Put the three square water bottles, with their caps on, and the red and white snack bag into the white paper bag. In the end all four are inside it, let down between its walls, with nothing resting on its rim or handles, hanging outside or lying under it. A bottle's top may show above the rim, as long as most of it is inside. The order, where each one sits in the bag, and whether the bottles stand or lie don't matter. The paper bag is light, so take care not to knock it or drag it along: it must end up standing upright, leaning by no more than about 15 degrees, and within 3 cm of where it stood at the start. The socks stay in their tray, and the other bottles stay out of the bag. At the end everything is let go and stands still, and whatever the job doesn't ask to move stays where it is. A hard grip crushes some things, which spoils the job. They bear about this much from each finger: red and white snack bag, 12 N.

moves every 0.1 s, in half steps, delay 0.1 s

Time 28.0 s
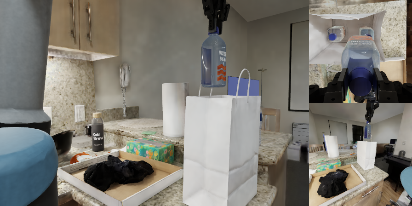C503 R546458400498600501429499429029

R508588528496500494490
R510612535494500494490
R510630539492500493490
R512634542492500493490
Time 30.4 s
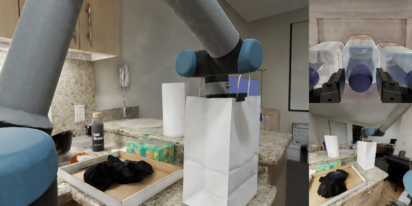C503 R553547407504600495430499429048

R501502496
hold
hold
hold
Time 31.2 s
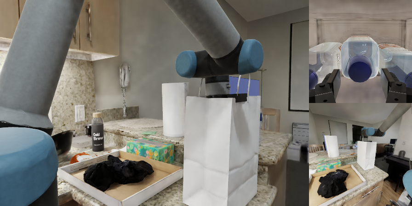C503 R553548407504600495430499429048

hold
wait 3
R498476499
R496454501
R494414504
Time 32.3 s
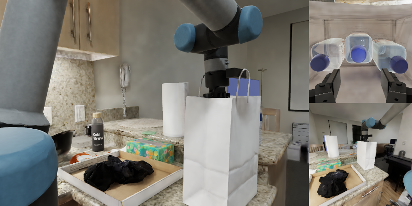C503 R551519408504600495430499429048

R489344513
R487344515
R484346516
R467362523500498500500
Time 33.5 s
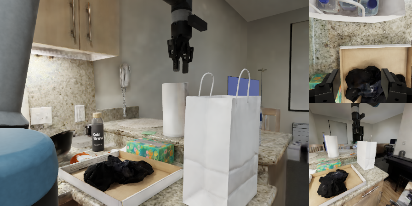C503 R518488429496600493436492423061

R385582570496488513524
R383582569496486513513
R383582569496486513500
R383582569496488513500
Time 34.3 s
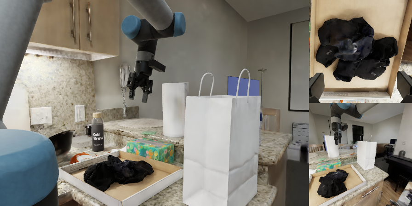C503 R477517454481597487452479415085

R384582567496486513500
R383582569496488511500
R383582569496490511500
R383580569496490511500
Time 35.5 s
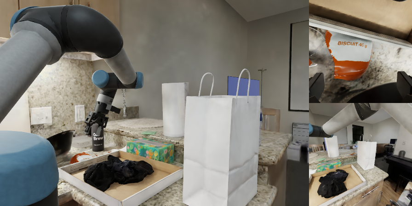C503 R420557488467592479470469410085

R483512507
R494504500
R494504500
R494504500
R496502501
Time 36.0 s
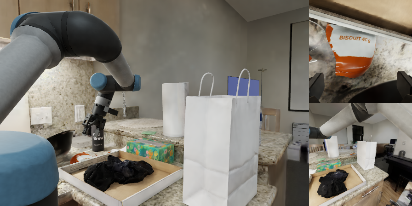C503 R418558489467592479470469410085

hold
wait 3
R492524504
R485546506
R477578507
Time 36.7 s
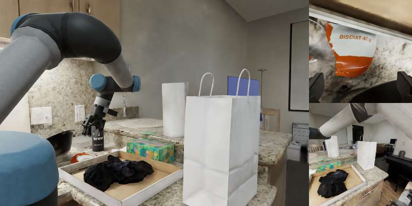C503 R417562489467592479470469410085

R471590505
R471590499
R474576489
R480558485
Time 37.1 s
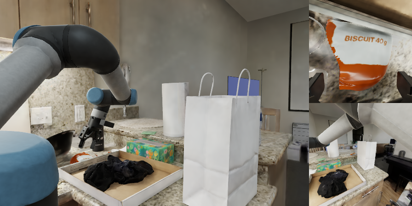C503 R412577489467592479470469410085

R482548486
R485536487
R486532485
R489526488
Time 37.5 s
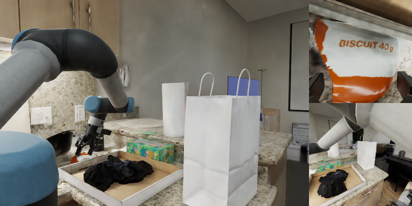C503 R409584487467592479470469410085

R490524491
R496516494
R497508495
R501504498
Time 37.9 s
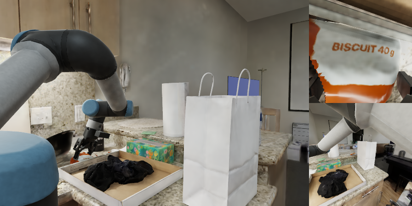C503 R408587486467592479470469410085

hold
hold
hold
hold
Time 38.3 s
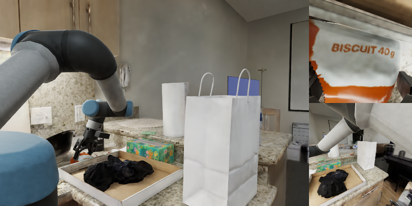C503 R408588486467592479470469410085

R500500500500502500493
R500498500500502500493
R500498500500502500493
hold
hold
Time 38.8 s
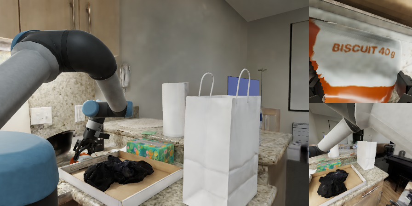C503 R408588486467592479469468410078

hold
R503488505
R503480509
R505462516
R508450521
R511434525
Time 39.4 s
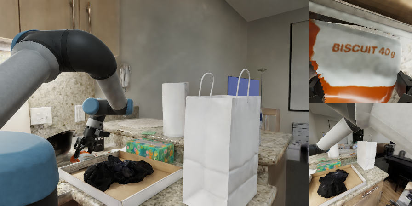C503 R408582488467592478469468411078

R513426523
R513432519
R510444514
R508468509
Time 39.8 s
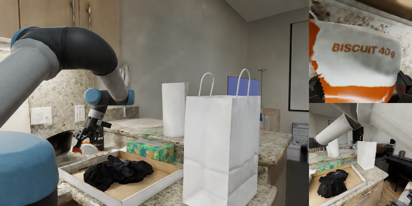C503 R410573490467592478469468411078

R506480506
R505490504
R505490504
R505492504
R505492504
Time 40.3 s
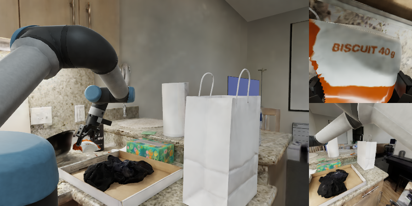C503 R410571491467592479469468410078

R503494503
R501496503
hold
hold
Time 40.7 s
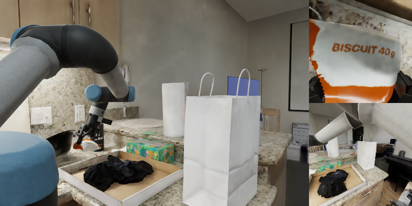C503 R410570491467592479469468410078

hold
R513482494
R524466485
R553440460
R571430443
R591420427
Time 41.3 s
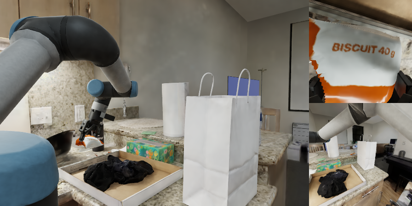C503 R420559484467592479469469410078

R595420421
R599420416
R597422416499502497500
R597424416497504495500
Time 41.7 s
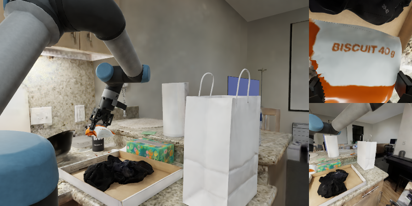C503 R436546471467592479468469410078

R597424414497504495500
R597424414497504497500
R598426412497504497500
R597428414497504495500
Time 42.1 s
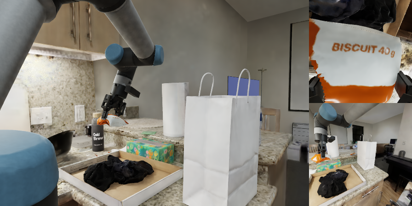C503 R457530454470593479465469412078

R600428413497504495500
R599428414497506495500
R597426414496506494500
R597428414496506494500
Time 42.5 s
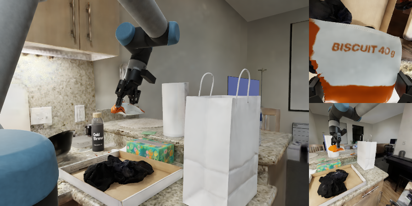C503 R473518440472594479461469413078

R597428414496504494500
R599428414497506495500
R599428414497506495500
R602428418497506495500
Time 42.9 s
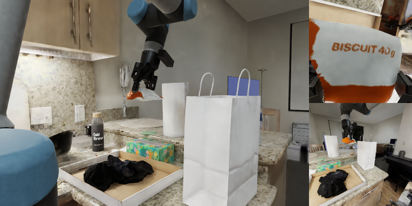C503 R491504424475594478457469415078

R604428420497504495500
R607428423497504495500
R610430426497504495500
R616434433497504497500
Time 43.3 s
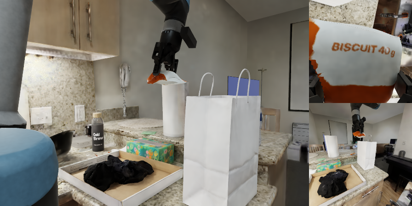C503 R511490410477595477453469417078

R619436438497504497500
R626444448
R630450456499504497500
R624480479
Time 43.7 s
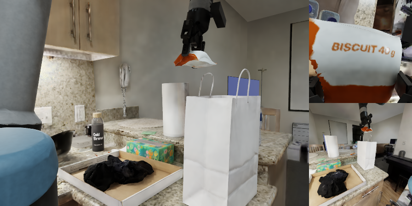C503 R533479400479595477451469418078

R615504495
R570558506
R530592504
R499616504
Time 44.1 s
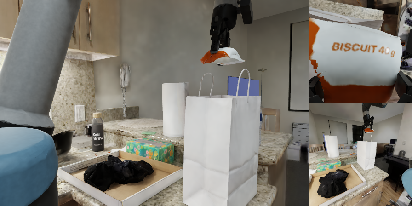C503 R548485399479595477450469419078

R498612506498502499500
R493608508
R490604511500504500500
R488602511501506503500
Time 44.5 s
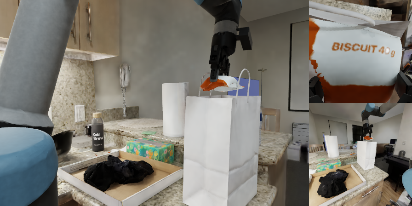C503 R547506400479595477449469420078

R491604510501508504500
R491606508499512504500
R494606504499514502500
R495600503499518502500
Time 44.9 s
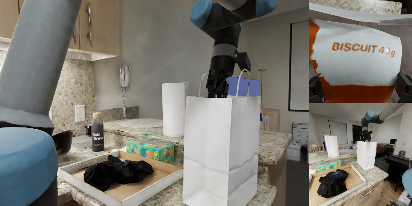C503 R546524401477595479443469424078

R495594503498520499500
R495572503498516499500
R495554503498510499500
R496540501497506501500
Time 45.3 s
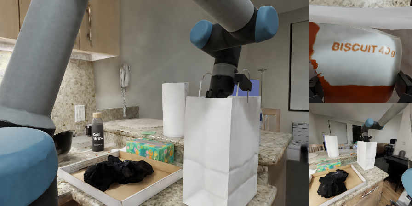C503 R546534401476595481437470429078

R496540501496506501500
R496530501497504501507
R497518501497502501507
R497510501499500502507
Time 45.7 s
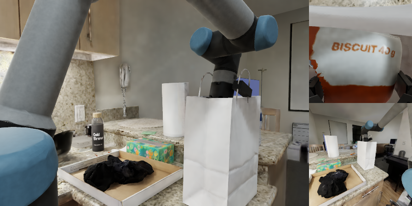C503 R546538401476595480435469431085

R497510501
R495510503
R496510501
R497506501
